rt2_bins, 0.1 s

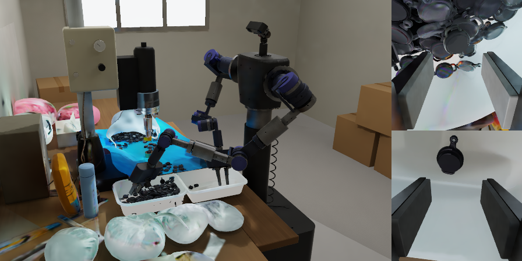R 251 208 54, 5 49 -87, -99 -6 -9, 36. L 701 176 76, 43 -26 -86, 81 53 25, 36. Camera 935 1678 930, -32 -88 -34, -94 34 0

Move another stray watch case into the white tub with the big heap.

0 128 128 132 128 128 128 157 128 128 131 128 128 128 158
